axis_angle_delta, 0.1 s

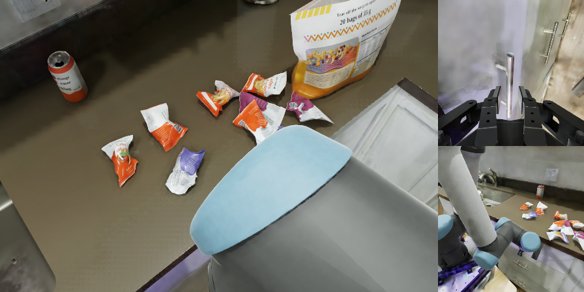R 350 -195 -102, 43 45 -78, -83 -16 -54, 25. Camera 137 1 746, 46 -24 -85, -48 -88 -1

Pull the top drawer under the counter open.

position: 0.4 -0.1 -1.1; rotation: -0.89 -0.43 0.17 0.2
